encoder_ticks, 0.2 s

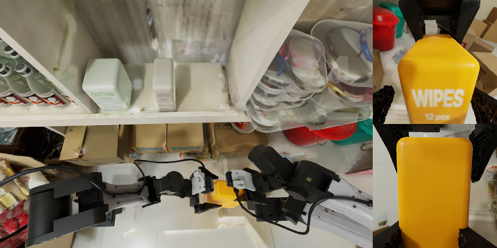R joints 49 56 36 -52 -31 -31, 60 -169 427, -21 54 -81, 96 -3 -27, 42. L joints -75 113 41 57 20 -10, 67 -108 414, -10 -96 -24, -97 4 26, 93. Camera 51 6 1038, 40 -2 -92, -3 -100 1
2602,2680,2457,1455,1693,1701,42,1199,3335,2512,2701,2279,1940,93

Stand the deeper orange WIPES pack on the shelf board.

2602,2680,2457,1455,1693,1701,0,1185,3343,2539,2694,2253,1928,94
